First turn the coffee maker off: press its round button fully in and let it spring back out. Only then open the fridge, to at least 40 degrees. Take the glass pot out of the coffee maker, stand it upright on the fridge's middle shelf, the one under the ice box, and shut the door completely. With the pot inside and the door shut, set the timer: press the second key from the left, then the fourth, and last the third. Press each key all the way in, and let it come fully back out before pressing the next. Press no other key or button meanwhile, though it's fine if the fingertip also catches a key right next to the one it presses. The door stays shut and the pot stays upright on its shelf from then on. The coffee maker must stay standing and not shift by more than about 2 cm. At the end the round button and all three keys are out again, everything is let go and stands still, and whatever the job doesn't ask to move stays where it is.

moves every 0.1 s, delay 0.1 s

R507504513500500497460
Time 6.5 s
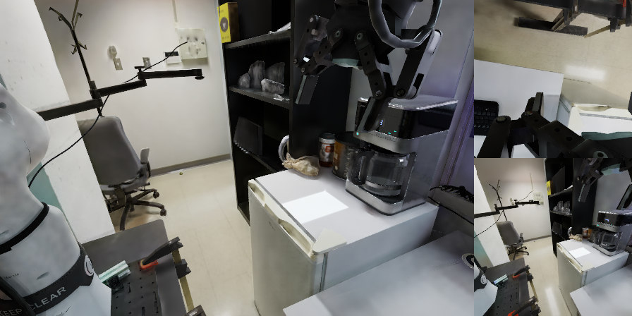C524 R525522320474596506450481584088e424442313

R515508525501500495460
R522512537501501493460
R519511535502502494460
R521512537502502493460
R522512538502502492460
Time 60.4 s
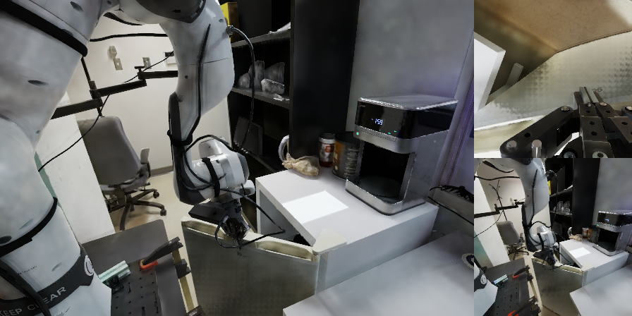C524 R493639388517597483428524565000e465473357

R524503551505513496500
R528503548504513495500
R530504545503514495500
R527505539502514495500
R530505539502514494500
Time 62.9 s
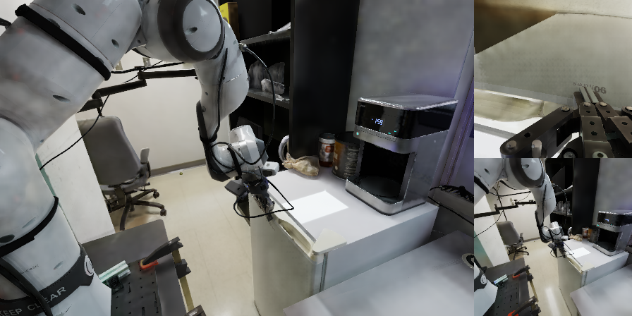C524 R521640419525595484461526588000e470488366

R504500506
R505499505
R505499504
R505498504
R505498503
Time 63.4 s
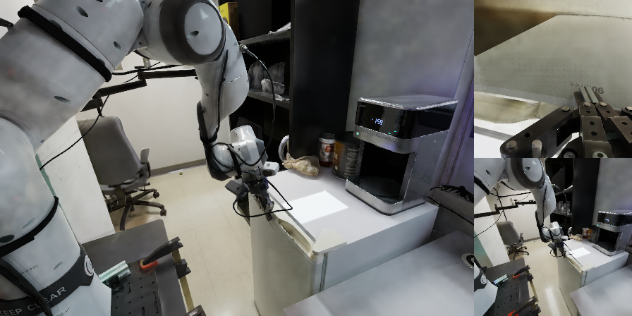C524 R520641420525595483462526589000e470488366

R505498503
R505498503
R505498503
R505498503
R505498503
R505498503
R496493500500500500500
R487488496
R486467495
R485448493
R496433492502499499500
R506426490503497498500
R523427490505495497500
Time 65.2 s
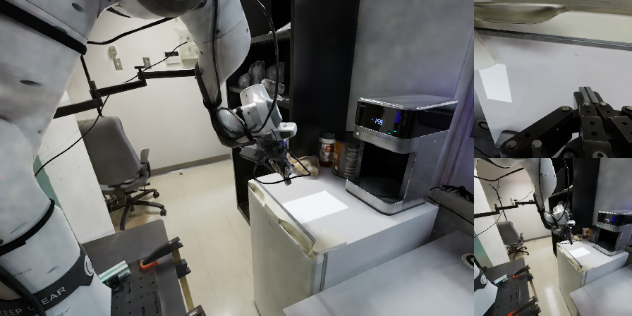C524 R540605425534594497460517590000e466471353

R529450501508492496500
R531449503509492495500
R531450503509492495500
R531451503509492494500
R532451504509492494500
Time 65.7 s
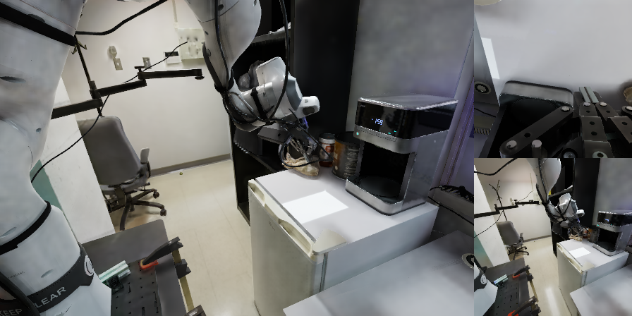C524 R558585428542590512455509589000e467467345

R532451504509492493500
R532451505509492493500
R532452505509492492500
R532452506510492492500
R532452507510492491500
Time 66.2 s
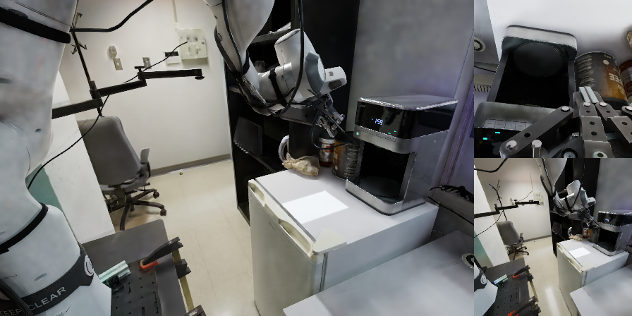C524 R578561429551581528450503586000e469466339

R519470506507494494500
R505489506503495497500
R493505508501496500500
R488511509500496502500
R487511508500496502500
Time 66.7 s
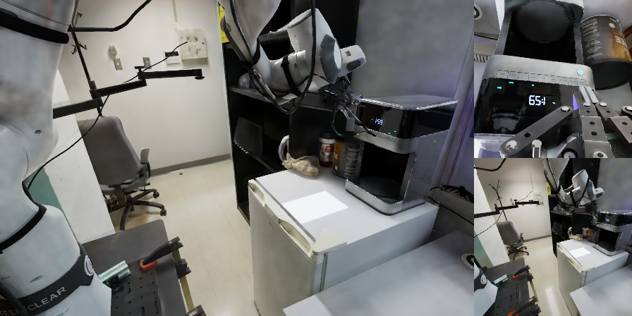C524 R586551429556576533448501585000e470466336

R488510506500496501500
R490508503
R492506500
R493503498
R495501498
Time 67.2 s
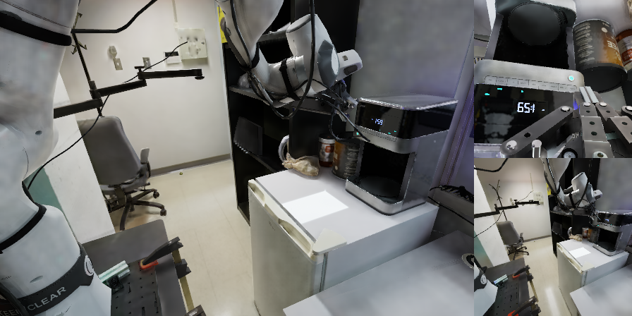C524 R584554432554577535445500583000e471467336

R497499497
R498498497
R499497497
R499497497
R499497498
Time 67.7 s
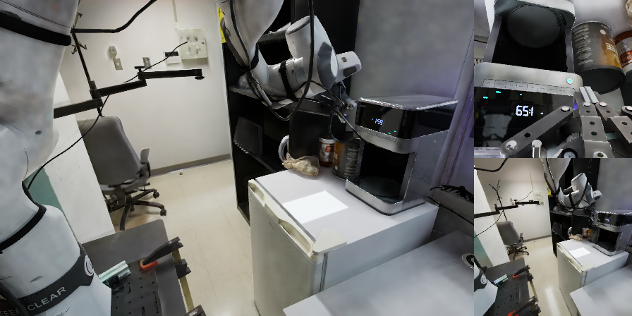C524 R583554432553577536445500583000e471467336

R499498498
hold
hold
hold
hold
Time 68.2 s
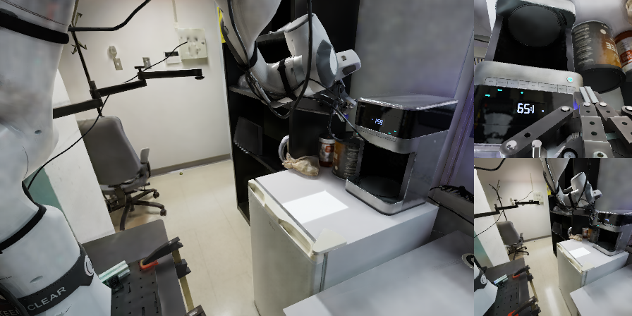C524 R583553431554577535445500583000e471467336

hold
R509511504
R518522507
R526533511
R532537515
R530532517
R529525518
R528518517
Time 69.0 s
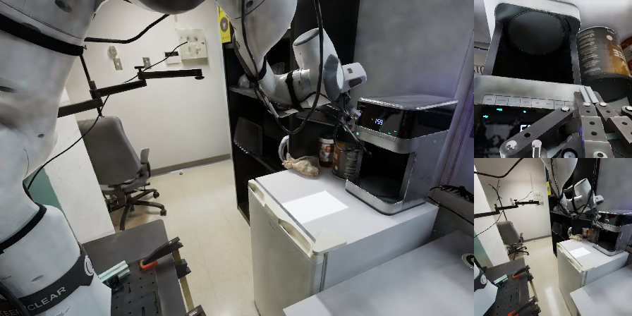C524 R587563431552578535445499584000e475472338

R527511516
R526507515
R525506514
R522505513
R518505512
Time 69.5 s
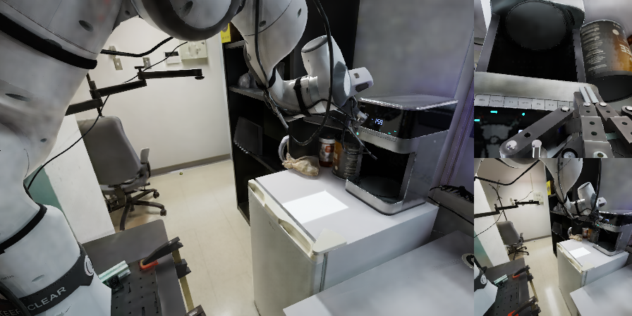C524 R594565434553577535445499584000e480479340

R517506512
R516506512
R514506511
R514506511
R514506510
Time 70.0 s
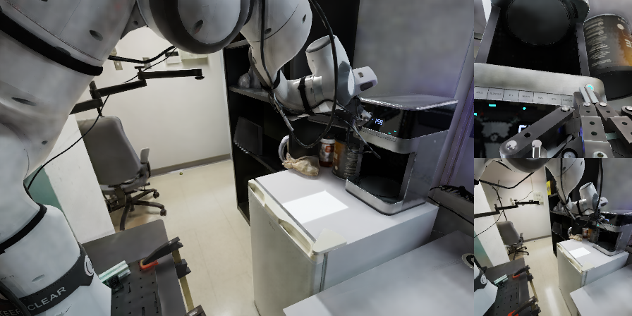C524 R597565435554577535445500583000e481482340

R512506510
R510506509
R508506508
R507506508
R506506507
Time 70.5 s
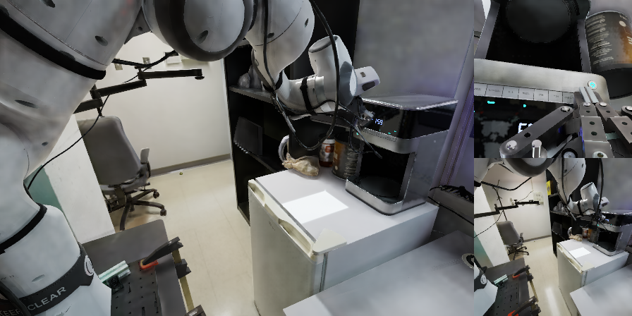C524 R599565436554577535445500583000e482484341

R505505507
R505503505
R504501503
R503499501
R503497500
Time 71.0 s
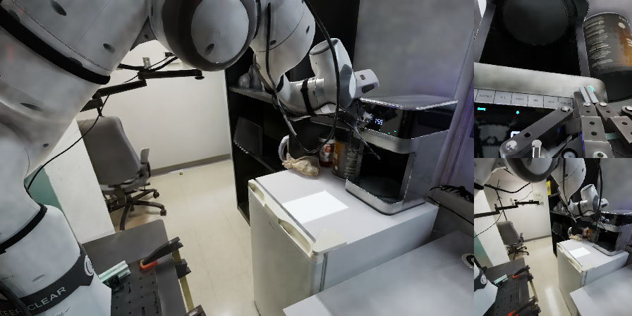C524 R600567438553577535445500583000e483486342

R503497499
R503497499
R503497499
R503497499
R503497499
R503497499
R503497499
R489497494
R477498490
R475498489
R478498477
R483498468
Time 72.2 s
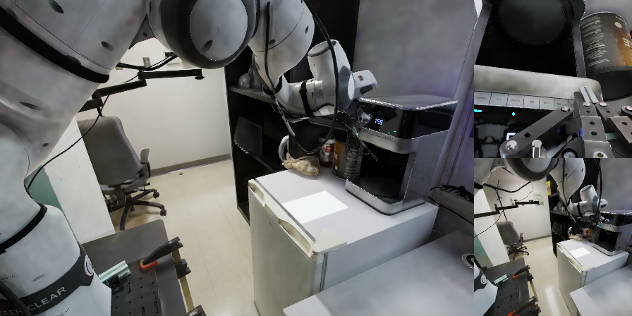C524 R598567438553576537444499583000e483485342

R487497463
R489498463
R487499470
R488499480
R488499489
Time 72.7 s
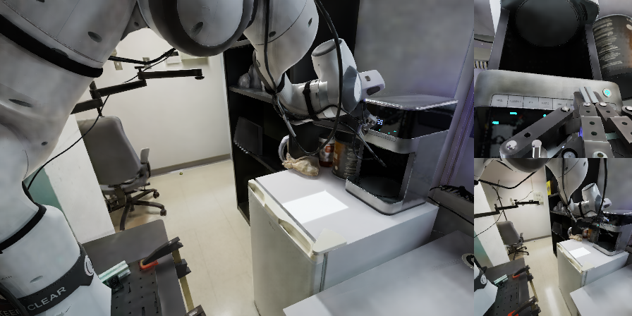C524 R600566430554576536446499584000e482482338

R490499495
R489500496
R492500496
R496500496
R499500497
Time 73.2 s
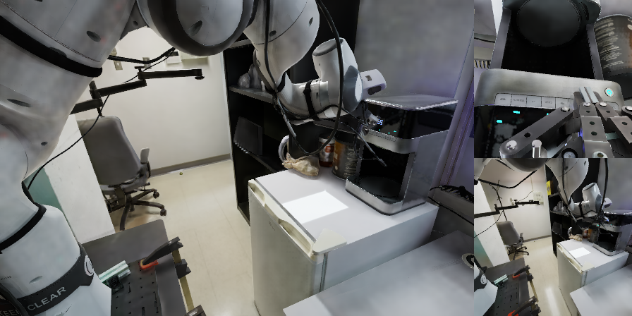C524 R600566430554576536445499584000e482482338

R498502497
R496503497
R494505497
R493504496
R493504496
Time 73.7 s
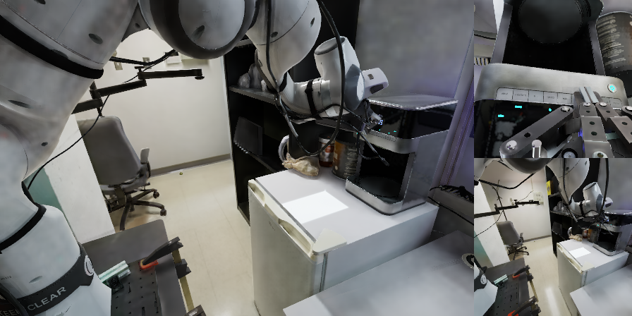C524 R601565430555576536445500584000e483483338

R493503496
R493503496
R493503496
R494502497
R495501497
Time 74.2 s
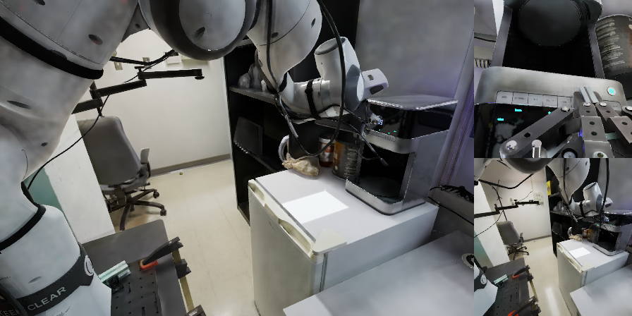C524 R600566429554577536445500583000e483483337

R496499498
R497498498
R498497498
R499496499
R500497499
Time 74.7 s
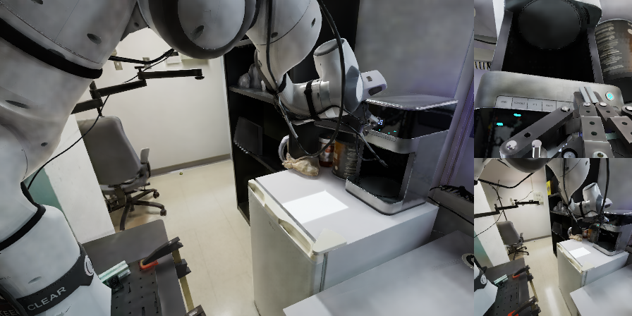C524 R600567429553577535444501583000e483482337

hold
hold
hold
R503501501
R506501502
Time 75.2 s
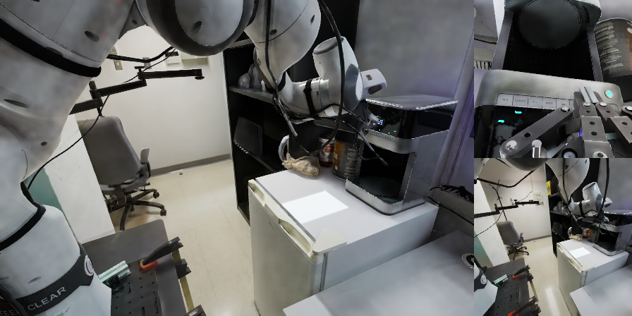C524 R599566429553577535445500583000e483482336

R508500503
R510500504
R512500504
R514501505
R512502506
R511503507
R509504508
R508505508
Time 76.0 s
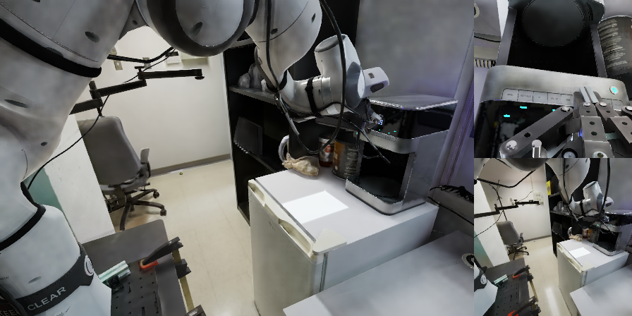C524 R601565428554577534446501584000e483482336

R508505508
R508504508
R508503507
R507501506
R505500504
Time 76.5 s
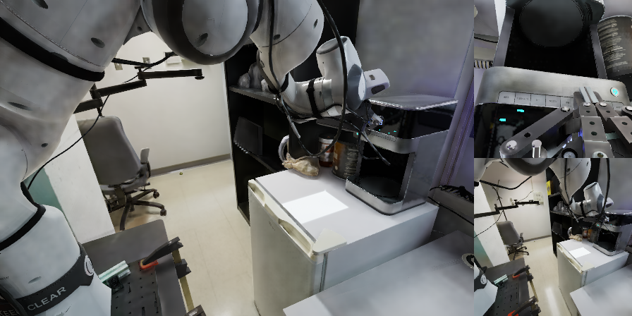C524 R602566430553577535445500584000e484484337

R502498502
R502497501
R502497501
R502497501
R502497501
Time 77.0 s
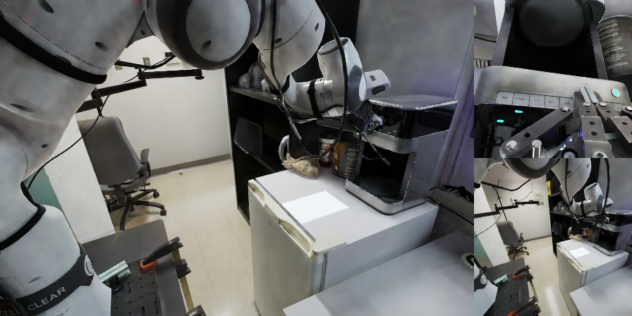C524 R602567430553577535445501583000e484485337

R502497501
R502497501
R502497501
R502497501
R502497501
R489497496
R479498493
R473498491
R471498495
R471498498
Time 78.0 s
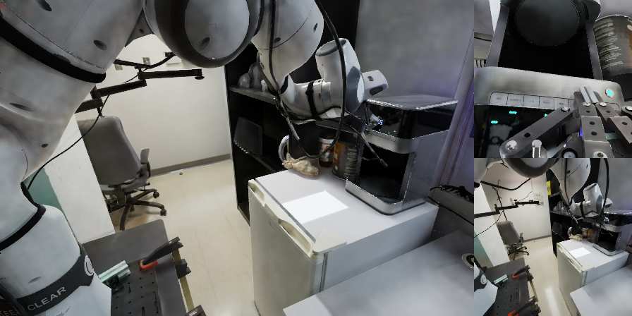C524 R601567431553576537444499583000e484484337

R474497500
R482497498
R490498494
R496500491
R497500489499503500500
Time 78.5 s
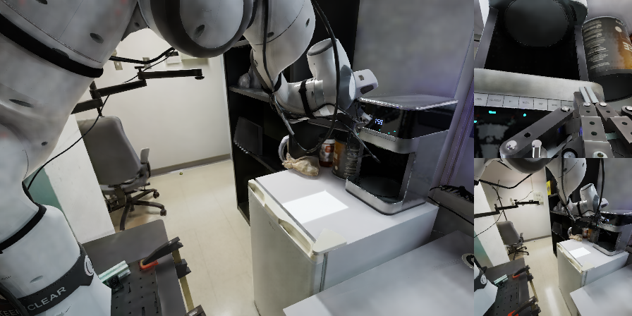C524 R597566435553576537443499582000e482482339

R499500491
R501500493
R503501494
R502502494
R500504495
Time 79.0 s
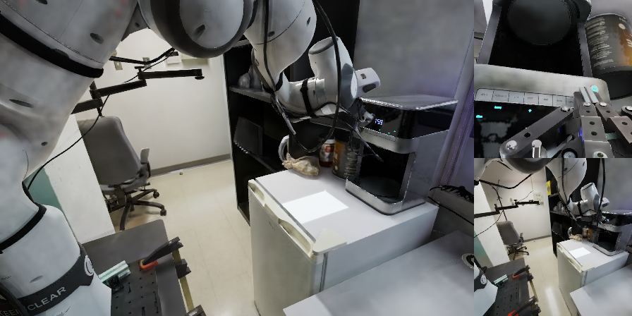C524 R598565434554576537444500583000e482482339

R498505496
R496505496
R496504496
R495504496
R496503496
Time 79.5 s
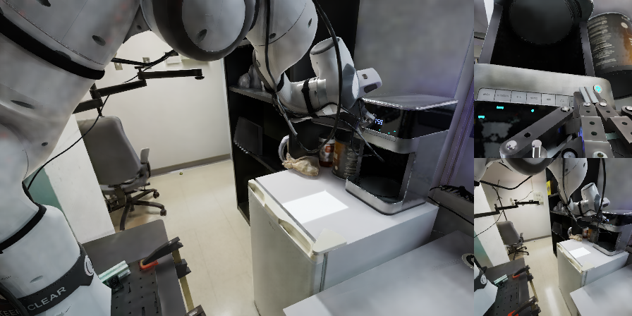C524 R599565434554576536445500583000e483483339

R496502496
R496502496
R496501497
R497500497
R498499497
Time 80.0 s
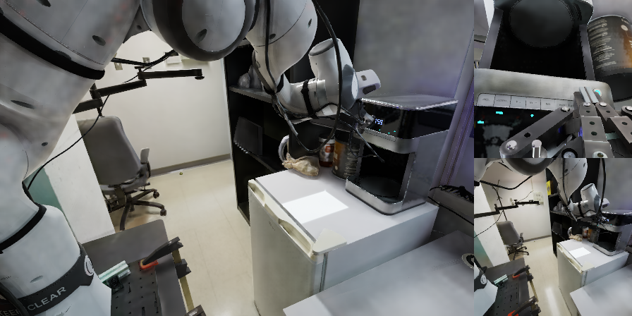C524 R598567434554577535445499584000e483483339

R499498497
R499497497
R499497498
R499497499
hold
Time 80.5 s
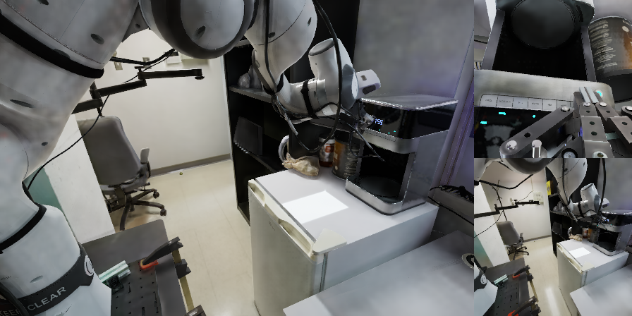C524 R598566433554577535446500584000e482483339

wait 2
R503501501
R506501503
R506500503
R508500504
R511500505
R512501505
R514502506
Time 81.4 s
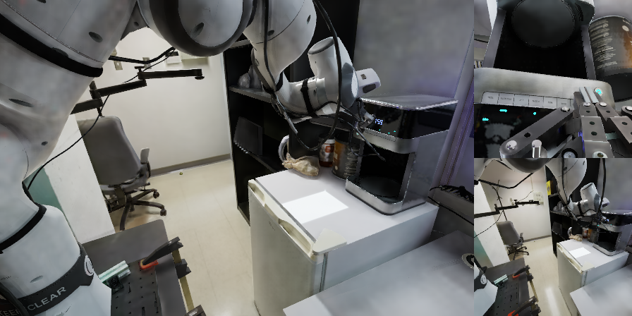C524 R598566433554577535446500584000e482482339

R512503506
R511504507
R509505508
R508504508
R508504508
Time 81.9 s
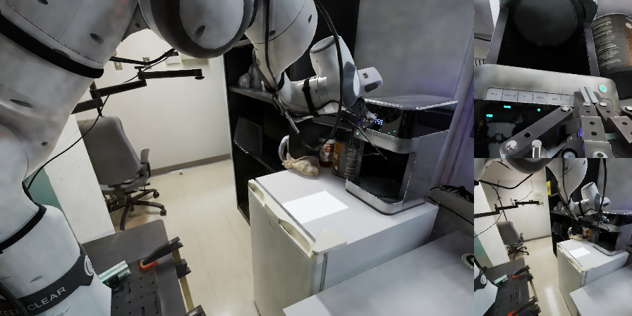C524 R600565432554577534446501584000e482483339

R508504508
R507503507
R506501506
R504500504
R503498502
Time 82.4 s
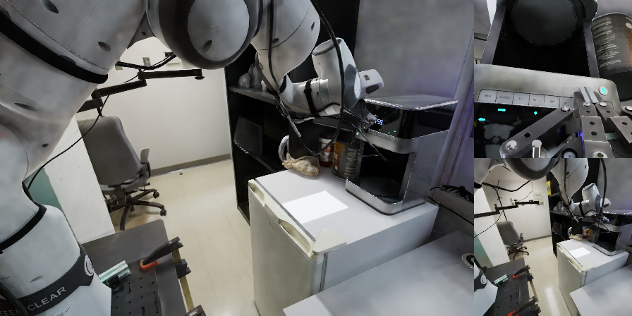C524 R601567434554577535446500584000e484485339

R502497500
R502497500
R502497500
R502497500
R502497500
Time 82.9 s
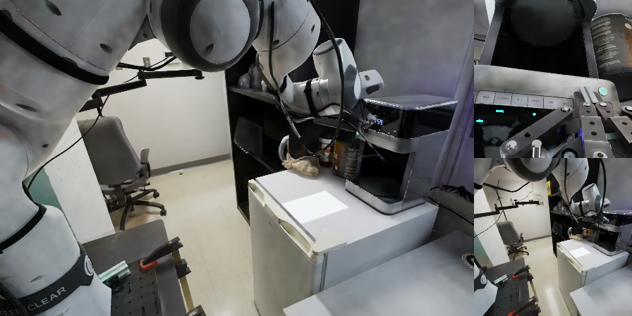C524 R601567434553577535445500584000e484486340

R502497500
R502497500
R502497500
R502497500
R488497495
R474498490
R473498489
R461497482
R450495476497501501500
R446496474497501502500
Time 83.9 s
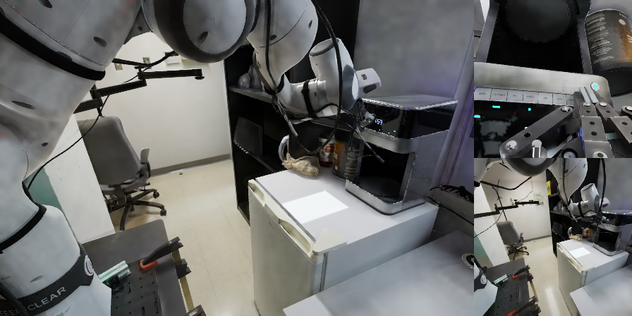C524 R598565435554575538444498583000e482482339

R441492470496501502540
R442490468496502502540
R445490468496502502540
R452493470496502502540
R451488470497502502540
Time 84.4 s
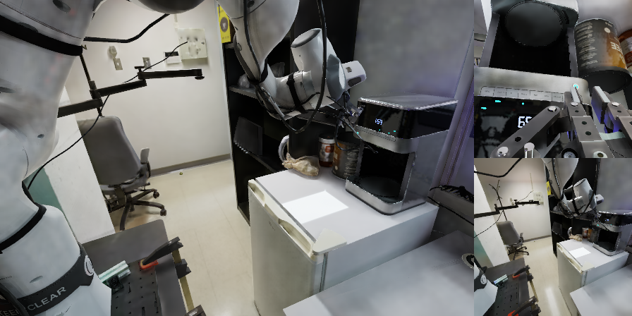C524 R586559432554575538444499583024e474471336

R448483469497502502540
R455488473497502502540
R462495476497502503540
R470504480498502503534
R475510483498502503525
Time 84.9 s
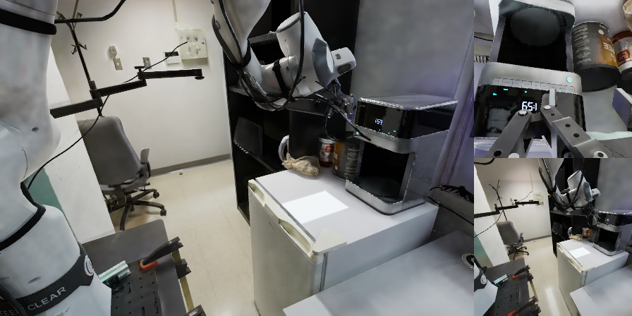C524 R578551428555575537444500583066e466462333

R478512485498502504517
R480511487499502503509
R482509488499502503500
R484509490
R488509494
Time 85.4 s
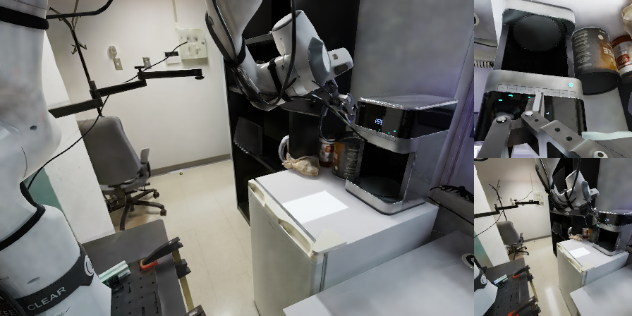C524 R574552424554576536446499584087e464460332

R492507497
R497505500
R501502501
R503500502
R503500502
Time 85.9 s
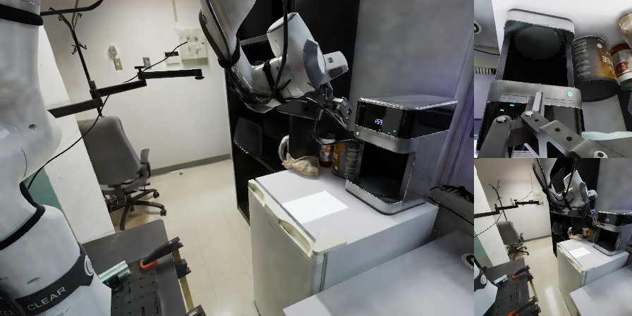C524 R571554423553577535446500584087e462458331

R503500502
R503500502
R503500502
R503500502
R503500502
R502500502
R502501502
R502502502
R502502502
R501502501
